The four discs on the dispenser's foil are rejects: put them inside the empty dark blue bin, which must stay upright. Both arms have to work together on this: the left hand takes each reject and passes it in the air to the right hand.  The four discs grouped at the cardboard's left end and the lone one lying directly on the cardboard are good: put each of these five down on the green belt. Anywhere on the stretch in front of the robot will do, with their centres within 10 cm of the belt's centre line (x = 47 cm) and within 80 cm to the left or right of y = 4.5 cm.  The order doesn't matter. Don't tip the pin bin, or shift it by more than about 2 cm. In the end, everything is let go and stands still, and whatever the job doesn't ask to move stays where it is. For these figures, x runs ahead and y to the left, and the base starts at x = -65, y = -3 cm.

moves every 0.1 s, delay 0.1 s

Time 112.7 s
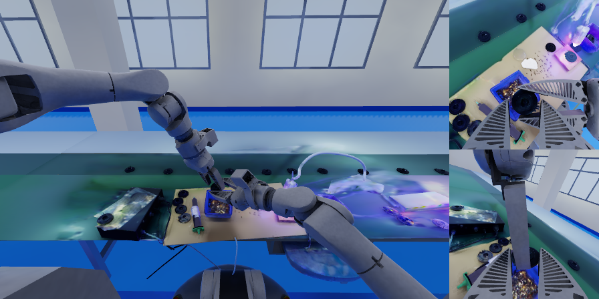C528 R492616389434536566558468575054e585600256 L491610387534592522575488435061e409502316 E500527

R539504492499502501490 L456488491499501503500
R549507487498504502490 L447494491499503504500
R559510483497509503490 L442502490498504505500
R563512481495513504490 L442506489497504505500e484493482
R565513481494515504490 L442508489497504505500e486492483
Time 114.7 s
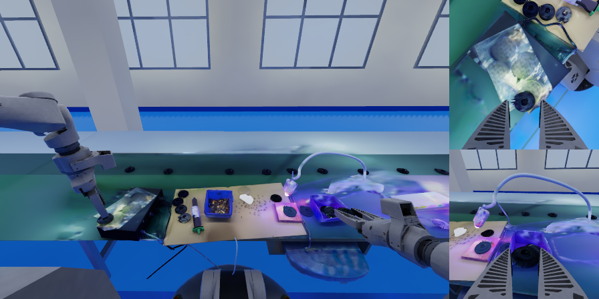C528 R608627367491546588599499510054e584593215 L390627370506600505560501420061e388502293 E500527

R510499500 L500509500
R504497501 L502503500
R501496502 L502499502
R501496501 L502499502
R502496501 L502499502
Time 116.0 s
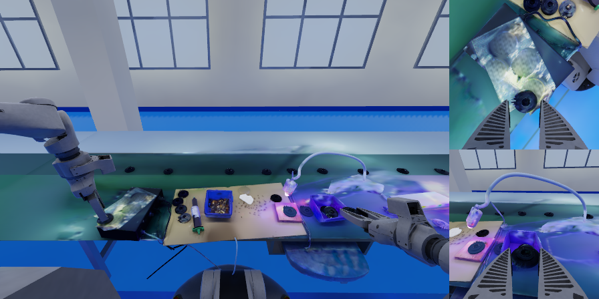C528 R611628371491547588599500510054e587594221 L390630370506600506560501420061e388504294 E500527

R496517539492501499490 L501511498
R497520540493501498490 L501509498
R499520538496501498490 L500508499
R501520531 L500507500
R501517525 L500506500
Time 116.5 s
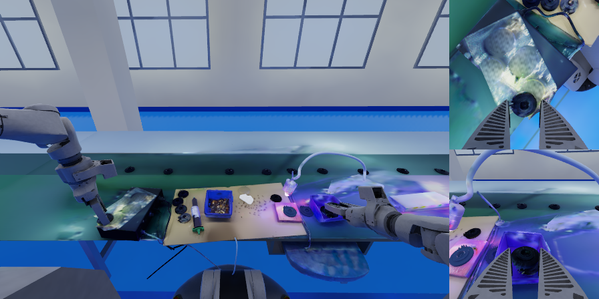C528 R608638387492556583600500509054e590598238 L391635370506600505560500420061e388505294 E500527

R501512518 L500504499
R501509513 L500503499
R501505506500500500514 L500502500500501500469e503496503
R500502502499500500506 L500501500500501500469e503496503
R500500500500500500505 L500500500500500500479 B500500500
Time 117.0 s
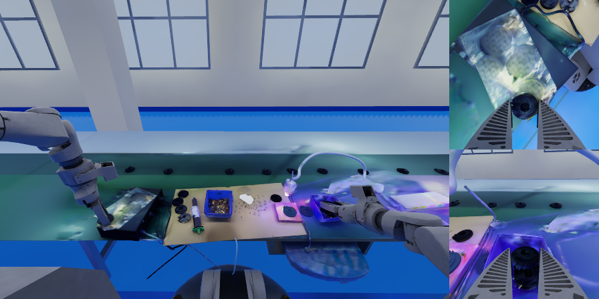C528 R609642393493555583600500509061e589598244 L391636369507600505560499420051e388505295 E500527

R500500500 L500500500500500500479
L500501499500500500479
R500502499
R500502499
R500495489 L499491499
R501487479 L499482499
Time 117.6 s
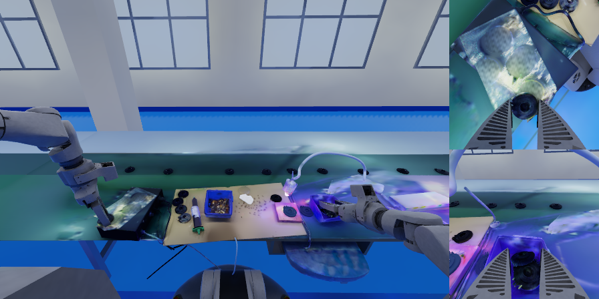C528 R609640392493555583600500509060e590598242 L392635369507600505560499420051e389504295 E500527

R501478464 L507473501
R501473454 L515469503500499500490
R494472451499498500500 L531472507501498498490
R486473452499496499500 L545477510502497496490
R467480467501492498500 L553487510502496495490
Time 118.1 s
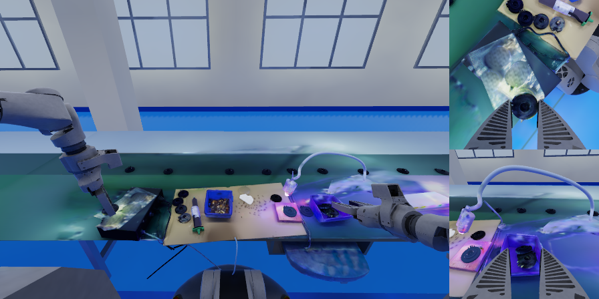C528 R608624373491554584599499511060e590596229 L404622372511599507562499421051e389499294 E500527

R451488482503489498500 L555493509502496496490
R437493496505486497500 L555498507501496496490
R430496504505484496500 L555499506501497496490
R427495507506483496500 L555500506501497496490
R429494508507483496500 L556501506501496496490
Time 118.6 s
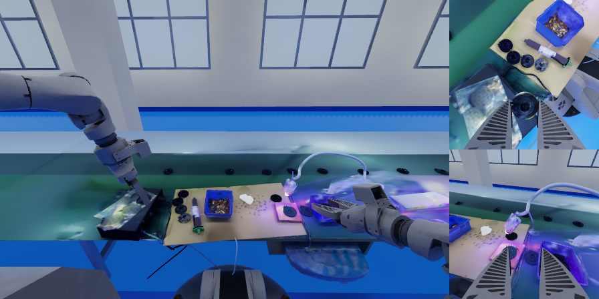C528 R578619372473548584594493534060e590593221 L433618378520597513567496426051e393498299 E500527

R429494508507483496506 L555501506501496496490
R429494510506483496506 L555502506501497496490
R429492511507483496507 L555501507501497496490
R430490511507483495500 L555500508501496496490
R431490510507484495505 L556499509501496495490
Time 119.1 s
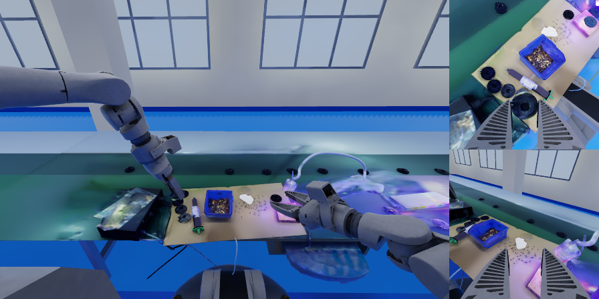C528 R541618375452541577579482559068e593594228 L462616383527595517572492431051e400500308 E500527

R431488511508484496500 L556499510502497495490
R434488511508484496500 L551499510502497496490
R438488511507485496500 L547498509502498497490
R449489510506490497500 L538498508501499498490
R458489510504494498500 L532499506501499498490
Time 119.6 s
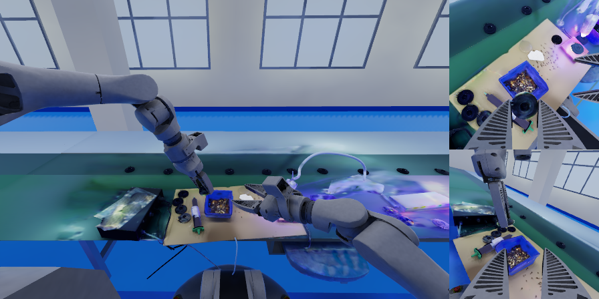C528 R509614379435537566560471575071e594596243 L487615387533592521575489435051e408501315 E500527

R471492508502497499500 L523499504
R481494508 L517500502
R491498505 L508500502
R497499503 L503500501
R501501502
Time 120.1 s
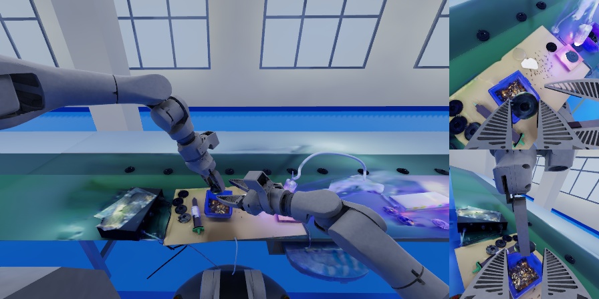C528 R500612381433537565558470576071e591598251 L494615388533592522575488435051e413501318 E500527

R501502501
R501502501
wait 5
R493503504
R487505508
R486505512
R486505515
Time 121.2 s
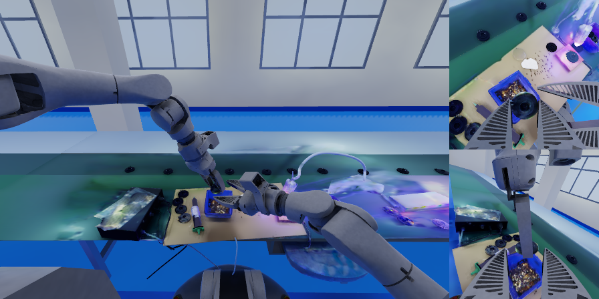C528 R495615384434538565558470576071e588599254 L494615388533592522575488435051e413501318 E500527

R488503514
R489500512
R492500509
R494500507
R497499504
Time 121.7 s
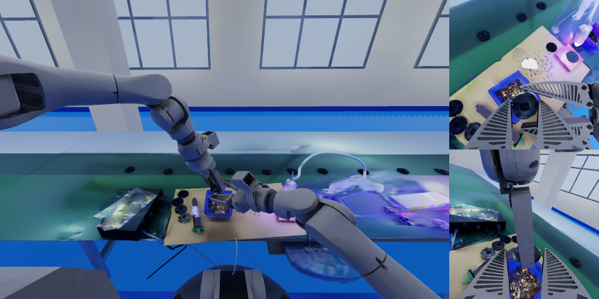C528 R492617388434537565558470576071e585600258 L494615388533592522575488435051e413501318 E500527

R498498502
R499497500501500500460
R499498500501500500460
R498498499500500501476
R498498499500500501476
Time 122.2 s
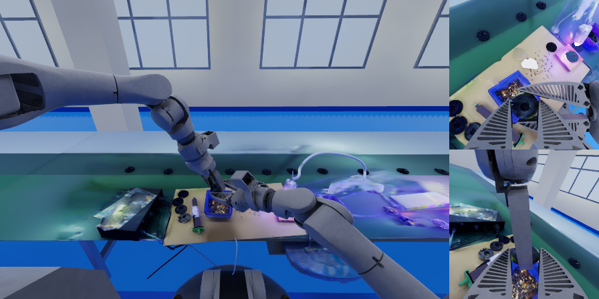C528 R492617389435537566558469575055e584600259 L494614388533592522575488435051e413501318 E500527

R498498499500499500476
R498498499
R498498499
R498499499
R498499499
R498499499
R499499499
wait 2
L500501499500500500514
L500501499500500500512
L499501500500500500511
R502502502
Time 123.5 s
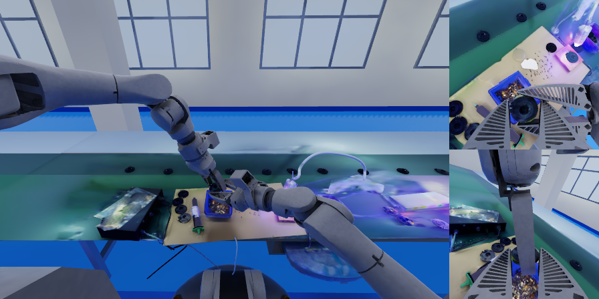C528 R491616388433537565557469576055e584600259 L494614388533592522575488435061e413501318 E500527

R502502501
R502502501
R502502501
R502502501 L497492498
R502502501 L494484496
R512502498 L487483490500503501500
R523503495 L482486486500505502500
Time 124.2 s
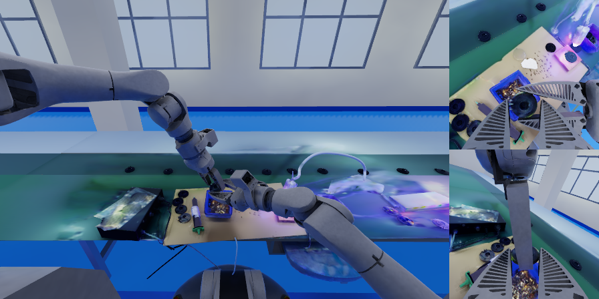C528 R492617389434537565558469576055e586599256 L491611386533592522574488434061e411499316 E500527

R538503491500503501490 L481494484500511503500
R547505487499504502490 L482500484501516505500
R557508483497509503490 L484505482500519505500
R562510481495513504490 L486506482500519505500
R563512480494515505490 L485508482500519505500
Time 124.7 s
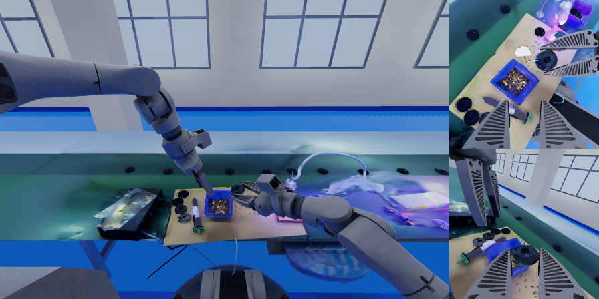C528 R518617384442536573568473568055e592597242 L482612378531594514554495416061e407497313 E500527

R564513480494515505490 L486508483501519505500e500490496
R565512481495515505490 L488507485501519505500e501489496
R564510482495515505490 L490503488502519505500
R564509484495516505490 L489506487501519505500
R565509485495516505490 L489508486501520504500
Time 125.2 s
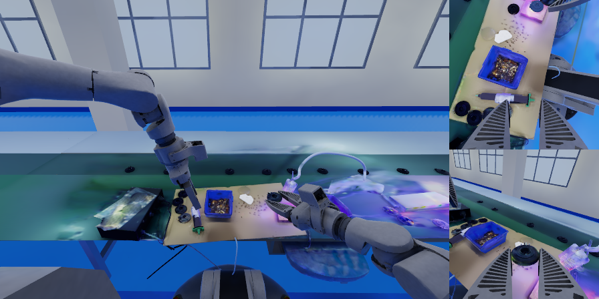C528 R551620377460538584586483548055e590593223 L474618370524597505524499403061e407494311 E500527

R566509485495516505490 L489508487501520504500
R567508486495516505490 L489507487501519505500
R567508487495516505490 L489508487501519505500
R567507488495516505490 L489508486501520505500
R563506490495515505490 L489508486501520505500
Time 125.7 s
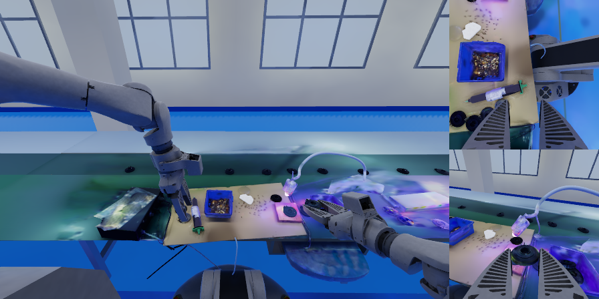C528 R585623371481542589597494523055e585592214 L466623362516599499490501401061e406493310 E500527

R560506491496513505490 L489508486501520504500e497502498
R550505493498509503490 L489509486501518504500e495503498
R540503495499506502490 L488511484500516504500
R527500497500503501490 L490509487500511503500
R520499498 L493505491500505501500
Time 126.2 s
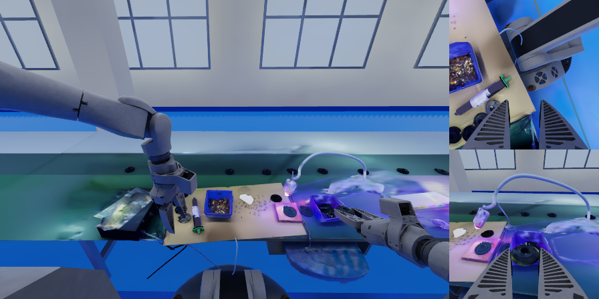C528 R608626367493546589600499508055e584593214 L460629355508600497461500408061e405493309 E500527

R510498500 L496502496
R504497501
R500496501
R500496501
R500496501
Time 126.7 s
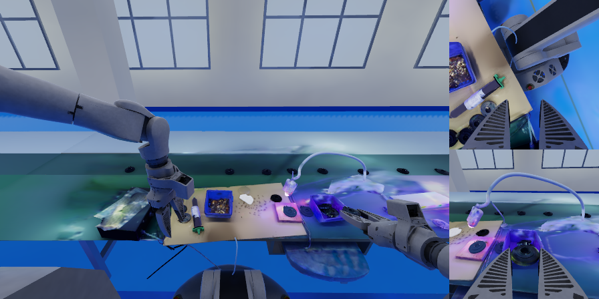C528 R610627367493546589600499508055e585593214 L458630354508600497460500408061e404494309 E500527

R500497501
R500498501
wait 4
R499504509498500500490
R498507518496500500490
R497515528493500500490
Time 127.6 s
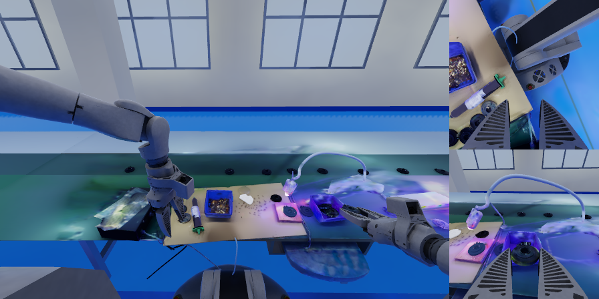C528 R610627370493547588600499509055e587594219 L458629354508600497460500408061e404493309 E500527

R497519534492500499490
R498520535493500499490
R500520533495500499490
R501518527
R501516522
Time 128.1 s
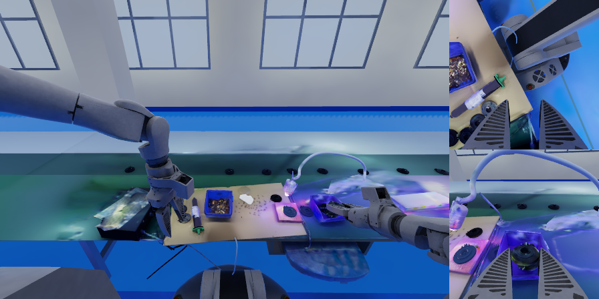C528 R608637385492556583600500509055e591597236 L458629354508600497460500408061e404493309 E500527

R501512516
R501509512
R501505506500501499514
R501503502500501499506
R500503500499500500505
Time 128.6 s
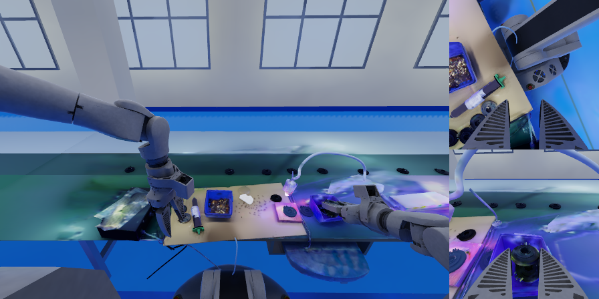C528 R609639390493556583600500509061e591598242 L458629354508600497460500408061e404493309 E500527

R499503499
R499504499
R499504498
R499504499
R499503499
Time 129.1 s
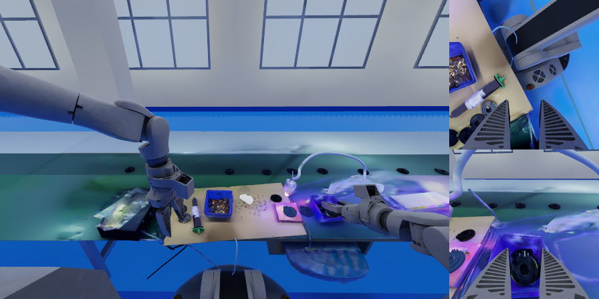C528 R609640390493556583600500509061e591598242 L458629354508600497460500408061e404493309 E500527

R499502499
hold
hold
R500492490
R501485480
R504474466
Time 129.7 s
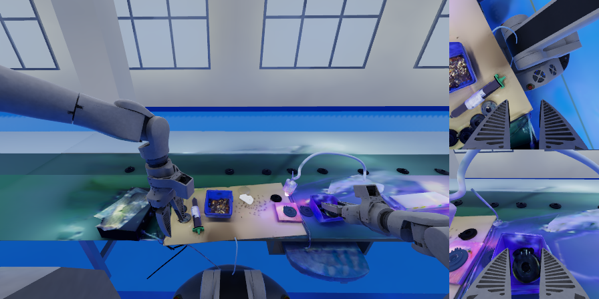C528 R609637387493556583600500509061e592597239 L458629354508600497460500408061e404493309 E500527

R503469455
R492472456498495499500
R480478460496490498500
R470487474493483497500
R463495486491479496500
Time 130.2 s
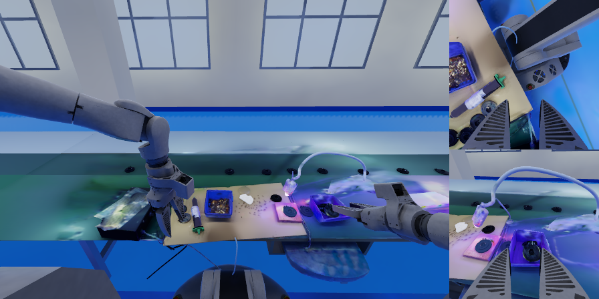C528 R600624368480561576597499526061e600590233 L459629354508600497460500408061e404493309 E500527

R463499497489479493500
R461501502487480492500
R462499505485482491500
R465496507484484489500e536460576
R468492510484487487500e535442586
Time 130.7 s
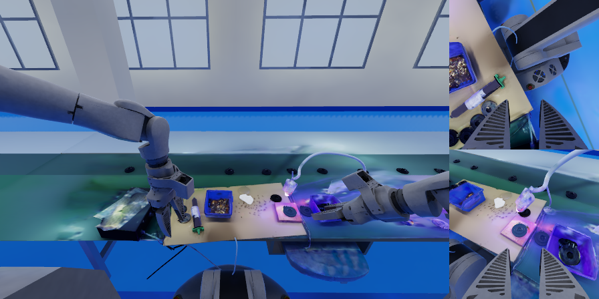C528 R578628365466580549583502555061e616578251 L458629354508600497460500408061e404493309 E500527

R476489515485490485500
R479485519484493483500e516408603
R476482521482495481500e495399615
R471481520478498477500e469390630
R469480519474499471500e441374642
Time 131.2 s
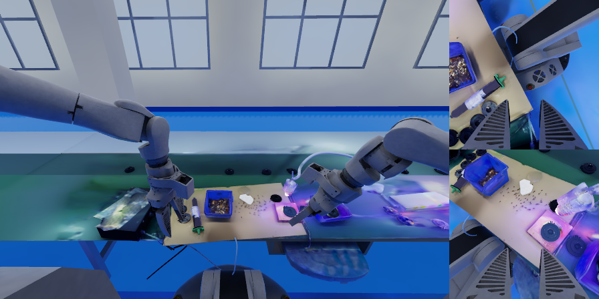C528 R560633364469592524575507566061e620559284 L458629354508600497460500408061e404493309 E500527

R472480520473500466500e415369644
R481480524473501460500e386361639
R503480530480501458500e392369616
R525479540489502459500e403381590
R544472552499504463500e425397562
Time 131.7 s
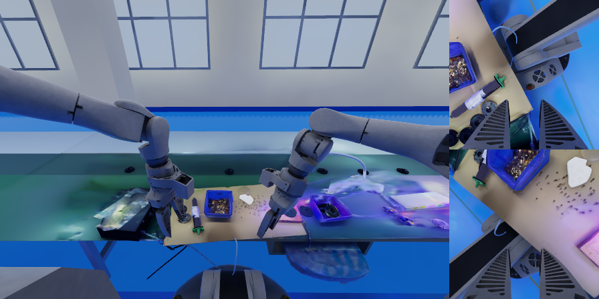C528 R535640355479597489571523567061e603544312 L458629354508600497460500408061e404493309 E500527

R547467558506505471500e447420538
R532467552509504483500e469449518
R505478530507501495500
R497495506
R499499502
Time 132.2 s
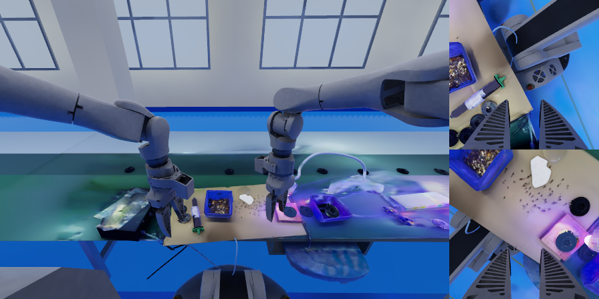C528 R547632369504600494577501564061e588523325 L458629354508600497460500408061e404493309 E500527

R498500502
R498500502
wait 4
B505501500
B510502500
B515502500
B519503500
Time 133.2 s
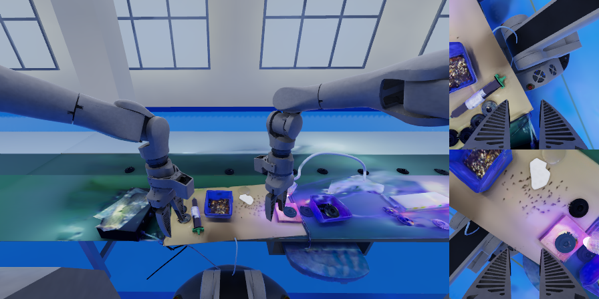C528 R547632371504600495577500564061e588523326 L458629355508600497460500408061e404493310 E500527

B521504500
B521504500
B522505500
B522505500
B522505500
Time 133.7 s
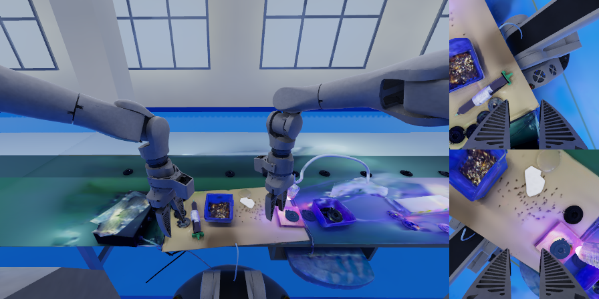C528 R546631372504600495576500565061e588523327 L458629355508600497461500408061e404493309 E500527

B522505500
B522505500
B521505500
B521505500
B521505500
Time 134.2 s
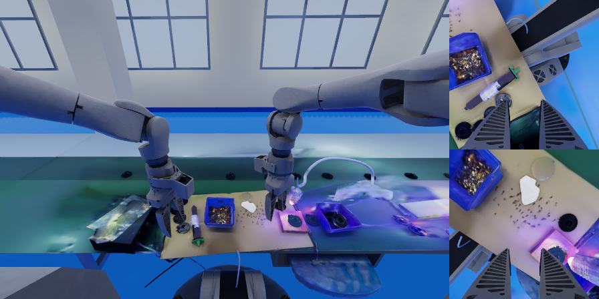C527 R547630370504600495577500564061e588522325 L459628355508600497460500408061e404492309 E500527

B522505500
B522505500
B522505500
B522506500
B522506500
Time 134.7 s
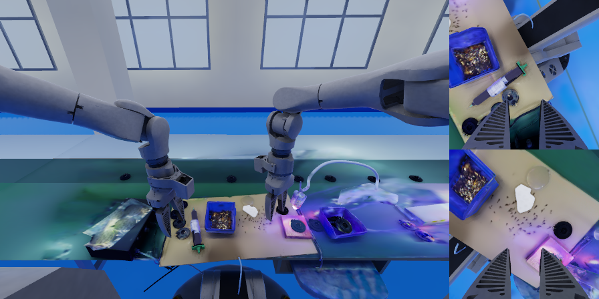C528 R544631367504600495577500563061e585522322 L456628352507600497459500409061e401492307 E500527

B522506500
B522505500
B522505500
B522505500
B522505500
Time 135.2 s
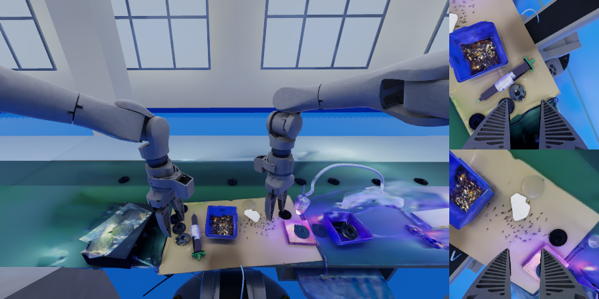C527 R544627371504600495577500564061e584518326 L455625356507600497460500409061e400489311 E500527

B521505500
B521505500
B521505500
B522505500
B522505500
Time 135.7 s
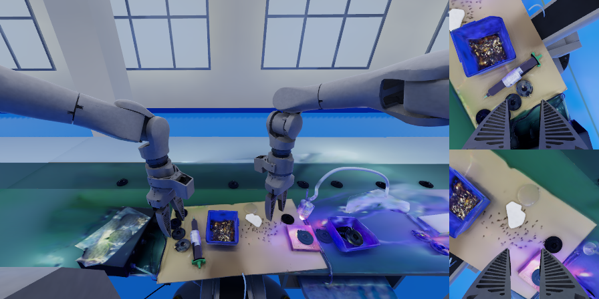C528 R547634367504600495576500565061e589526323 L459632351508600497461500408061e405496305 E500527

B522505500
B522505500
B522505500
B522505500
B517505500
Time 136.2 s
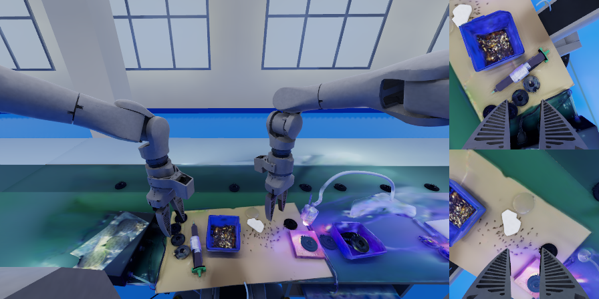C528 R545630372504600495576500565061e587522327 L457628355508600497462500408061e403492308 E500527

B512504500
B507503500
hold
hold
hold
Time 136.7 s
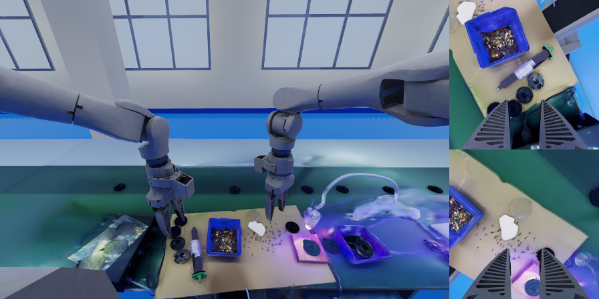C527 R544631373504600495576500565061e584523329 L456629357508600497461500408061e402494311 E500527

hold
R510503500497501499500 L500506500
R520505501495502497500 L500512500
R530510499491503494500 L500520499
R537511501489504492500 L500524499
R531510504493503494500e470499507 L500523498
R527512504496502496500e482503504 L500520498
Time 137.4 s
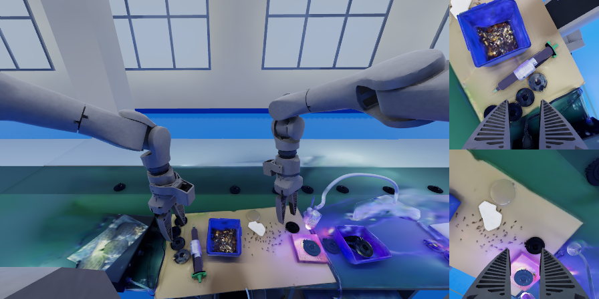C527 R559637373512597481580502560061e578523331 L456637357508600497461500408061e403497314 E500527

R516512503 L500516499
R508512500 L500513499
R505509497 L500507499
R505505498e497499501 L500503499
R502502498e496498501
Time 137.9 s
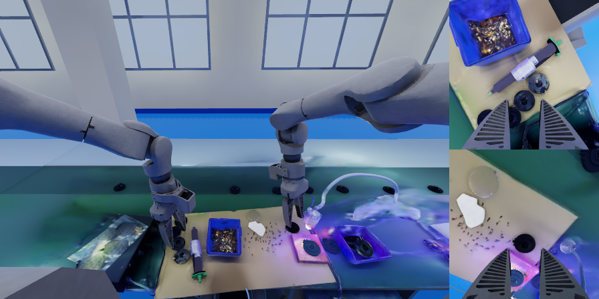C527 R565641373514597480580501560061e575524331 L456642357508600497461500408061e404500315 E500527

R498499501
R498499501
hold
hold
hold
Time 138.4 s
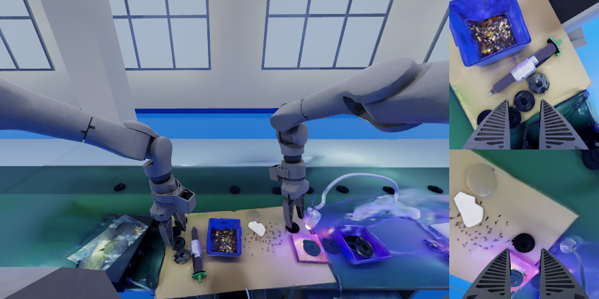C527 R564641373513597480580501560061e575524331 L456642357508600497461500408061e404500316 E500527

hold
R500502499 L500502501
R500505498 L499505501
R499506498 L499506501
R498507498e492497502 L500506500
R499508499e491496502 L500506500
R499504503 L500505499
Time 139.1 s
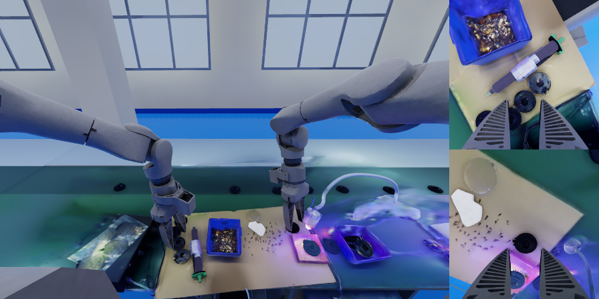C527 R564644372513597480580501560061e574524331 L456645357508600497461500408061e405502316 E500527

R498505501 L500506499
R501506500e492501501 L500506500
R502507499e492500501 L500506500
R499505501 L500506500
R499506501 L500506500
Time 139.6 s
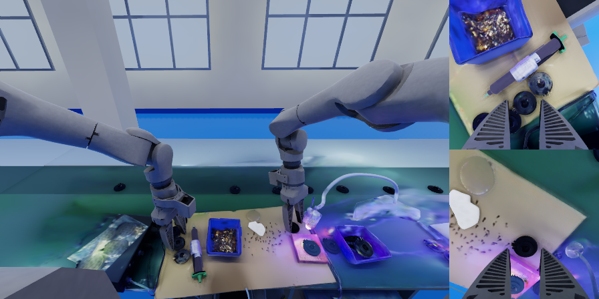C527 R564646373513597480580501560061e572523332 L456648357508600497461500408061e405503317 E500527

R501506500e493503501 L500505500
R501507498e492501501 L500504499
R499505500 L501504499
R499503501 L500504500
R501504500 L500504500
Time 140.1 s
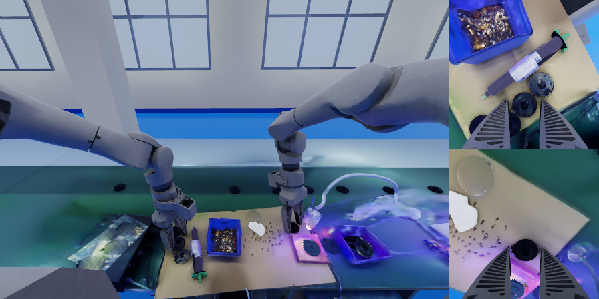C527 R564648373513597480580501560061e571523332 L456650357508600497461500408061e406504318 E500527

R501505499 L500503500
R500500500 L500500500
R500500500
hold
R503501499 L500499500
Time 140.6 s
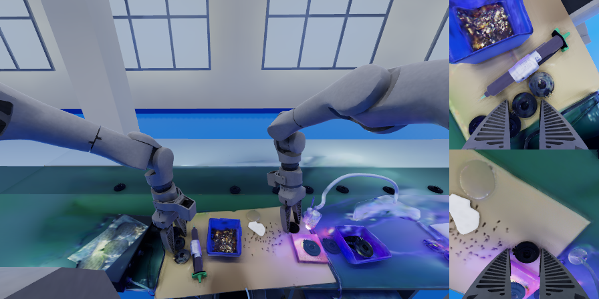C528 R566648368512597481581502559060e573523326 L459650352507600497460500408061e408505314 E500527

R503502498 L499498499
R504502498 L499497499
R503501499 L499497500
hold
hold
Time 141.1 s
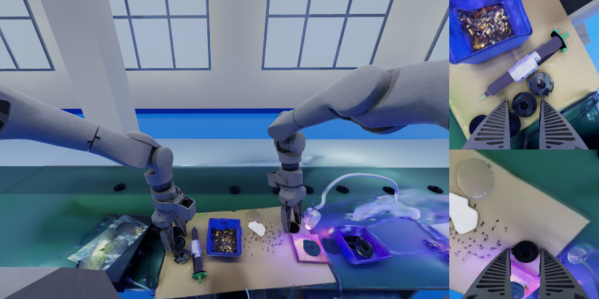C528 R566649367513597480581501559060e573524326 L459649352508600497460500409061e408504314 E500527

R502502498
R503503498 L500498500
R500500500 L500500500
R500500500 L500500500
R500500500
hold
